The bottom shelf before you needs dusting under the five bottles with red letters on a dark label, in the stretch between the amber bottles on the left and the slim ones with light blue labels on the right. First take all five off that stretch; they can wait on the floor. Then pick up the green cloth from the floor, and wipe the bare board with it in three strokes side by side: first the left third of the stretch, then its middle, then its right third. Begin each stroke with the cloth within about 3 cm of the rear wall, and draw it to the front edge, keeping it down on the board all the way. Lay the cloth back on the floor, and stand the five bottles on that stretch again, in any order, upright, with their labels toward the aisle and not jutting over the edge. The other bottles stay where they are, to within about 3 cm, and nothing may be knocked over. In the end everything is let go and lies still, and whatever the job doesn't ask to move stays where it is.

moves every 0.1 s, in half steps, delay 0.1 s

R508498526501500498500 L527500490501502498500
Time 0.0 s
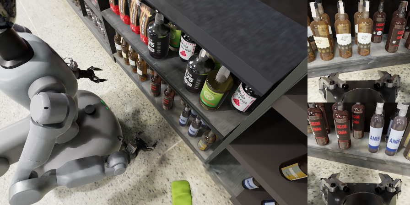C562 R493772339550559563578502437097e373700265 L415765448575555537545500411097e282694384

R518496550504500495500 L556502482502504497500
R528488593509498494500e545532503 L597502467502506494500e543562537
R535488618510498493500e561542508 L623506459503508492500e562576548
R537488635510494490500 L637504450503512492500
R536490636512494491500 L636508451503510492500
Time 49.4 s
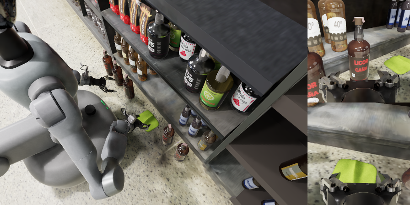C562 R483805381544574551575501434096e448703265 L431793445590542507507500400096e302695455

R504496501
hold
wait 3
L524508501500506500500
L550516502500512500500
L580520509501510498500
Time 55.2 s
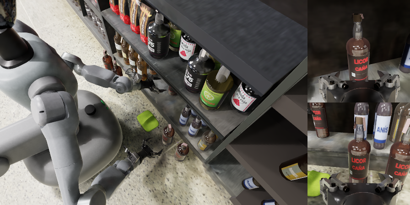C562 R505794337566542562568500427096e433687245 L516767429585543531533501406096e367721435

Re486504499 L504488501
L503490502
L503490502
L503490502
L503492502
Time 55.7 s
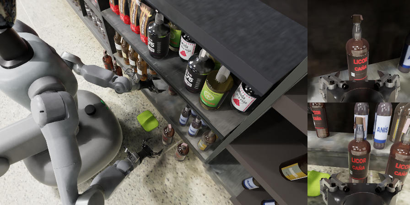C562 R505794337566542562568500427096e432687245 L515766428585543530533501406096e366721436

L502494501
L502496501
L502496501
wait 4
L470498500
L443496500500502500500
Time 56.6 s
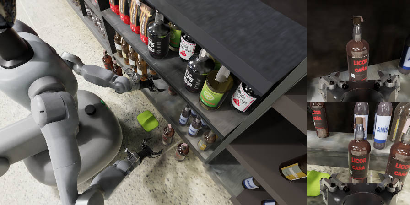C562 R505794337566542562568500427096e432687245 L515765428585542531534501406096e364721437

L398496497499506502500
L370488494500508500500
L356490493498508499500
L358490494498506499500
L359494505498506499500
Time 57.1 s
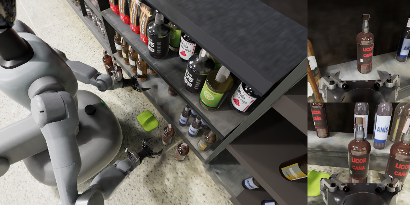C562 R505794337566542562568500427096e432687245 L486764430586542528530501405096e339717445

L359500512
L362510525e379432525
L364514529e387424521
L366524543
L370530551
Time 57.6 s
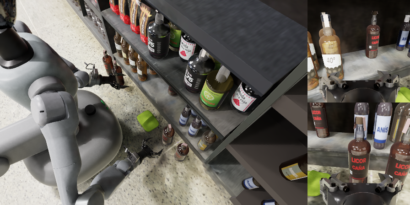C562 R505794337566542562568500427096e432687245 L451765437587541526528500404096e310701454

L379546562500504503500
L385560572
L397576588502502504500e469448512
L407586593501504506500e479470502
L415590601502504504500
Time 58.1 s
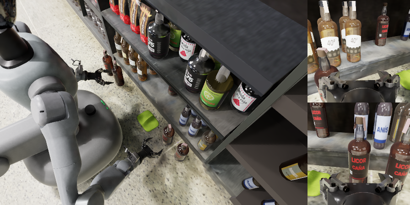C562 R505794337566542562568500427096e432687245 L425777453589541522524499403096e298683461

L419590607502504504500
L437574582
L454554563e495518484
L478526526e493514482
L488512513
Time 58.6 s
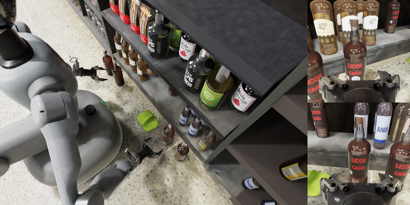C562 R505794337566542562568500427096e432687245 L410793471589542520521500402096e297683460

L498504503
hold
L497504500
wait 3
R520506517500502500500 L524506505
R538510536500504500500 L547512510
R563510559 L579510518
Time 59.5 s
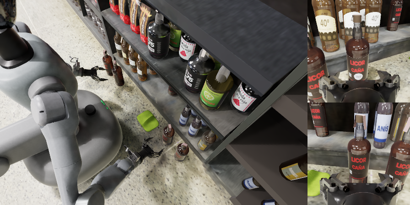C562 R507795339566543561568500427096e432689246 L412795472588543520522500402096e298686458

R572514568 L591514525501502498500
R571512562e505556546 L589508524e537554480
R560512554e502550544 L574510525e531546481
R537506530500504500460 L544504515502498501460
R522498514500504500460 L522500511503500500460
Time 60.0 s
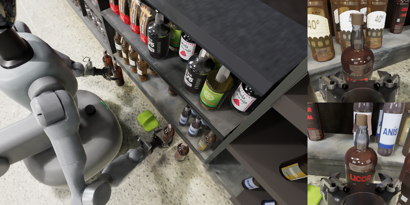C562 R522798353567543561567500426091e434701256 L432798477589542519521500402091e306697455

R508500503500502500460 L506500502501502498460
R505498504500500500460 L503500500500500500460
R505498504500500500460 L500500500502500501460
R503498502500500500460 L500500500502500501460
R503498502
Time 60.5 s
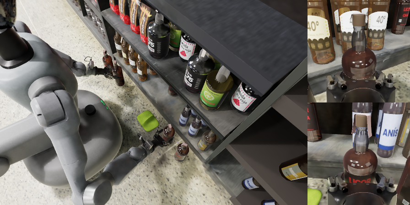C562 R523799354567543560566500425075e434702257 L434798478589542520522500402075e307698455

R503498502
R503498502
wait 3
R500486500 L500488500
R500474500 L500478500
R498444506 L506452495
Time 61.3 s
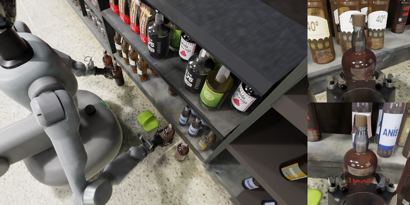C562 R523799354567545559566500425075e434701256 L433798477588543520521501402075e306697455

R501414516 L517426490
R488384550508502493490 L550406460499500492490
R470372577508506493490 L574402430498498489490
R445372601506506495490e470508497 L590410395497500490490
R436372610508506496490e461524509 L596418384497500490490
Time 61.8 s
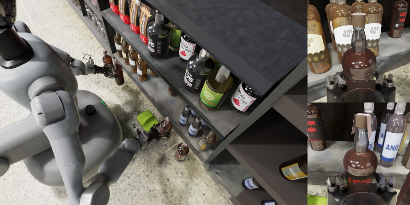C562 R516782360569547555563499422075e434696252 L437786470586546522524503403075e304693457

R469380619511508496490 L597418385497500490490e519554457
R496392626509506494490 L598414391498498489490e525562449
R557428622509504494490 L596414394498498489490
R598462613508500496490 L594416393499498492490
R627488594504502495490 L596416394499498492490
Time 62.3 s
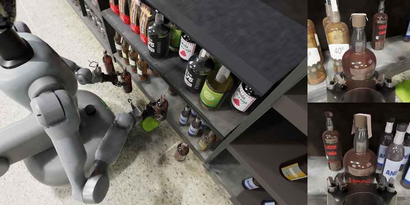C562 R515765387571545554560500420075e432708264 L456775443585546524526502403075e310706446

R630496586e542556611 L599414394498498489490
R624496592e542548615 L615430448498488489490e587570423
R626494588507504498490 L629448501499480492490e608568421
R611492572505504496490 L630468564500472493490
R588498560 L622482590503472492490
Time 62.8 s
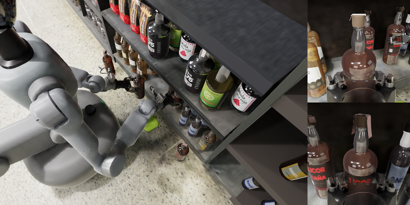C562 R544768408572545553559500420075e444719289 L481765429584545532535501406075e331722430

R545510536 L616492596502472494490
R520510517 L613496589501472496490
R508498509502500497523 L616492586499472494490
R505494506501500498522 L616490586499474494490
R481490489501500498520 L592496571501486496490e609474524
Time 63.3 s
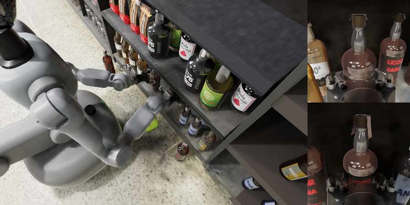C562 R553770414573543553559500419082e449720298 L508767451574544551556502417075e360726423

R455492469500500500507 L572500554501494496490e579470541
R424488444e440504430 L540506530
R408478429e427498414 L523504509
R421482442 L512500494500502497522
R448480459 L508500493500502497522e508490526
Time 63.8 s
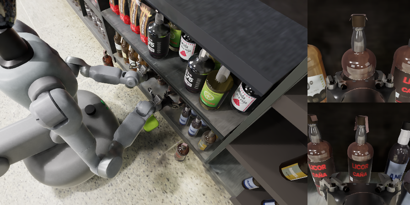C562 R537768403573544553559500419095e439720287 L519770461571542556561501421076e375722427

R478486479 L485494476500502497520e487496530
R493496490 L461492466500502500507
R501498496 L433486436
R501500496 L415476420
L430478430
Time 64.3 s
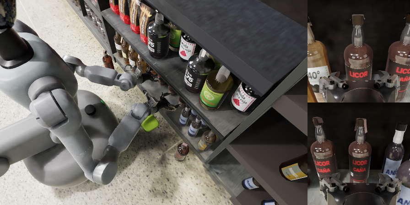C562 R533765400573543553559500419095e436718281 L508768453571542556561502421096e368723430

L454480448e461502509
L479486477e485498514
L495494486
L503498492
L502500494
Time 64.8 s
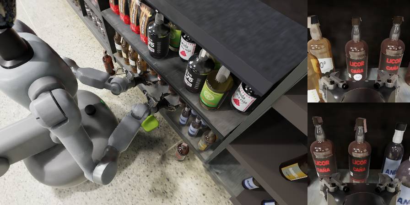C562 R533766400573543553559500419095e435718280 L500765446572542555560501420096e358724431

L501502496
L501500496
L501502496
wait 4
R477498488500496500500 L477496483500510500500
R455496477500494500500 L452494467500520500500
R422494457500490500500 L410492451500532500500
R400486446501488498500 L388484437500540500500
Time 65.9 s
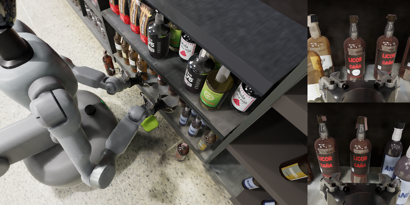C562 R527765396571543555561500421095e433715274 L493765441577542547552500415096e349722436

R401490422500488500500 L368486460500536500500
R413492409500488500500e451422399 L367482484500530497500
R447500386498492499500e459412405 L368492527501518498500
R474506374 L373500550503508500500e385412542
R500510368 L377506568e398408534
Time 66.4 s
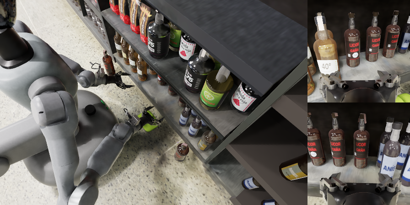C562 R506765373567543561567501426095e422698251 L460764437587542527529500404096e317704454

R508516369 L376508573
R520528368498498499500 L378510577
R528538369497496500500 L380512575502502501500
R539552370496496499500e496464482 L383524580
R546560375496494499500e494490495 L383534588e469420519
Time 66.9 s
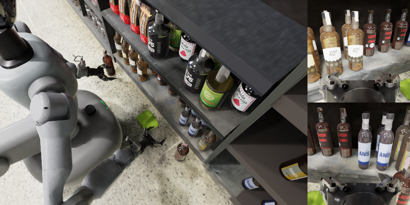C562 R508770343565542564570502428095e422679239 L430767455587541526528500404096e298680463

R555572379496496499500 L389548592500496503500e475446507
R557580386496496499500 L396556600502494504500
R562582396497494500500 L407566603503494502500
R558584398497494500500 L410574605503492502500
R545568419e509556534 L413580605503492502500
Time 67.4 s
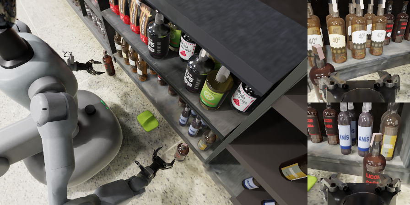C562 R521786318560541569575501434095e425683241 L405779477587541528531499405096e294670465

R527552440496500502500e500548530 L415578604503492502500e485546459
R510528473 L434560586505492504500e482544457
R511510486 L448542566503492502500
L477518535
L491506518
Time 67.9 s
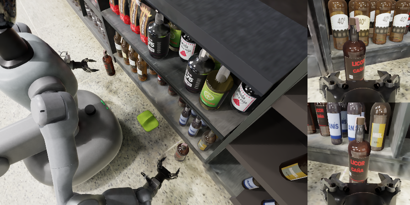C562 R526794308559543569576500435095e426691246 L389794495585542533536500407096e292678458

L502498507
L502498504
L502498504
L502498504
L500498503
hold
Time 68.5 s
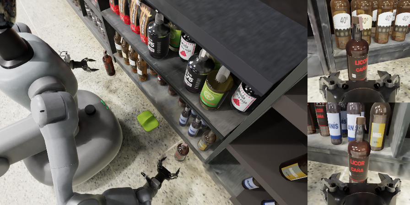C562 R527794308559543569576500435095e426691246 L389794496585542533536500407096e292679458

hold
R516506519 L522504511
R533510539 L547510520
R552512564 L577512530
R561518572500502500500 L589516534e527560477
R557514567e526548549 L582512533e528558476
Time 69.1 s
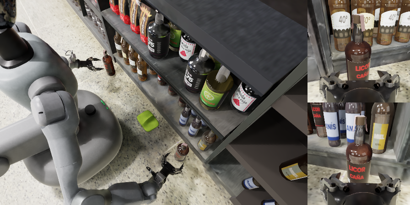C562 R535796317559543568576500435095e430696251 L400796500584542533536500407096e296685457

R546514559e521542545 L569508534
R528510533502502501460 L541504523502502501460
R513502517503500500460 L521500508502502501460
R500506500500500500460 L503504500502502501460
R501504498500500500460 L500504500500500500460e499506492
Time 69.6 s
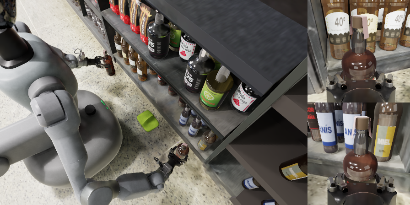C562 R543798327559542569575501434074e434703258 L412797506585542533536501407075e301693455

R498504499499500502460 L498504499499500502460
R498504499499500502460 L497504498499500502460
R498504499 L498504496
R497504498 L498504496
R497504498 L498504496
R497504498 L497504498
R498504499 L497504498
L497502498
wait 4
R498492499 L500490500
R498480499 L500478500
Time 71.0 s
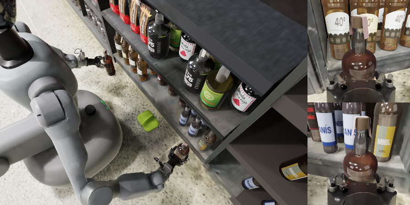C562 R543798327559542569575501434074e434703258 L412797506585542533536500407075e300693454

R494450505 L508448493
R495422516 L521420488
R480400560503500492490 L565406453503504492490
R471388600507500488490 L602404423504506488490
R442396632510496490490 L615416388502508487490e496516482
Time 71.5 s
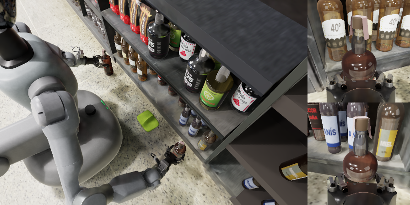C562 R536791330559548565574500432074e430696251 L413790499582547532536502407075e296685457

R432408636509496494490 L612426382501508488490e500530473
R431410633509498494490e453514503 L610426388498506489490
R429408636510498493490e452524512 L613420394501506488490
R431406633510500493490 L615420391502508487490
R432408632509500494490 L613420387500508487490
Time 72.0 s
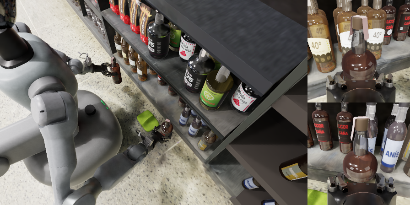C562 R517778357559547565574500433074e420697250 L434781469584547527530502405075e297693451

R430410635509500494490 L609422389501506488490e532564457
R434410640512500494490 L611420390501506488490e540568450
R491426643512500494490e494576578 L609420389500506487490
R544448642512500494490e523588604 L609418394500506487490
R597468624510502493490 L612420396501506488490
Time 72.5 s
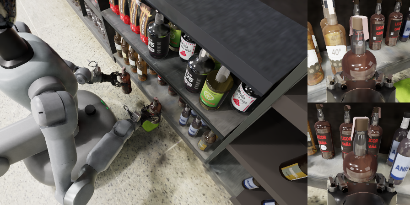C562 R504768387559547565574500433074e417708261 L456773440586547522524502403075e307708441

R611486609508502496490 L616420397501506488490
R597496587505502496490 L635438448500504487490e600562452
R578492573506502495490 L650458499498502489490e617552467
R543498547506500495490 L649482558503496492490
R521500523506500495490 L647486577503496492490
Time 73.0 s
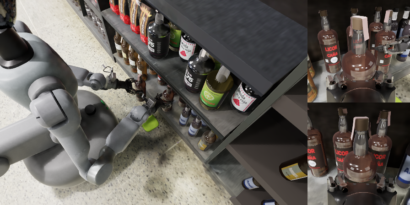C562 R524770407560545566574500432074e429721282 L484767424587546517519501402075e329722430

R507500508504500498524e492506511 L625490560502496491490
R505500504503500500524e490506510 L605490543502496491490
R486494482503502500521 L565494520500498493490
R470486460501502498508 L529504511
R443476436 L508502509501500496522
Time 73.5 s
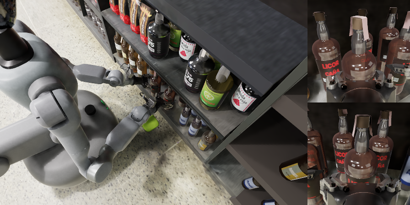C562 R523771407561544567574500433095e427721282 L507769433588543519520501402075e350725431

R432464417 L505502506500500497522e507494518
R441470429 L477496501500500500520e480494520
R462472450 L455482497501498498507
R489476477 L419472482
R500486493 L395464477
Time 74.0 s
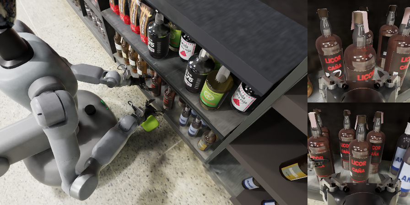C562 R509768392560544566574500433095e417714267 L500770433588543519521501402096e345724433

R507486500 L413466483
R507488500 L444466488
R507488500 L480472497
R506492499 L498482503
R503494500 L507484508
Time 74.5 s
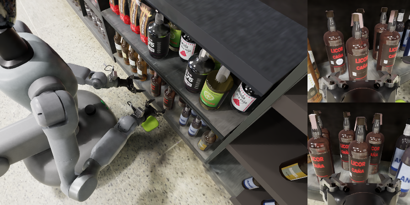C562 R509766391561543567574500432095e416713266 L483767428588544519520501402096e328721434

L507486508
L507486508
L505490506
L504494505
hold
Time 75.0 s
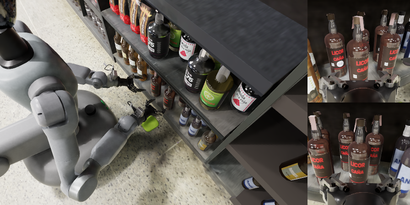C562 R509766391561543567574500432096e416713266 L483766429589542519521501402096e329721434

hold
hold
hold
hold
hold
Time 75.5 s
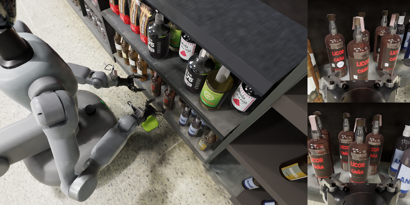C562 R509766391561543567574500432096e416713266 L484765429589542519521501402096e329721434

hold
hold
hold
hold
hold
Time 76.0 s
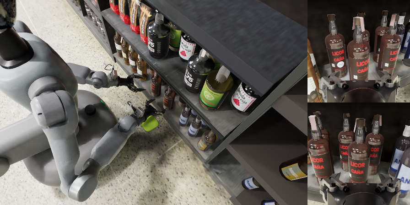C562 R509766391561543567574500432096e416713266 L484765429589542519521501402096e329721434

hold
hold
hold
hold
hold
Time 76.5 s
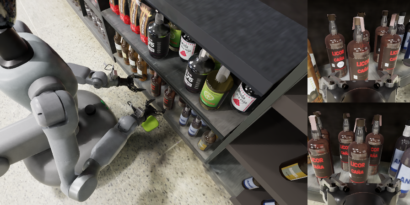C562 R509766391561543567574500432096e416713266 L484765429589542519521501402096e329721434

done
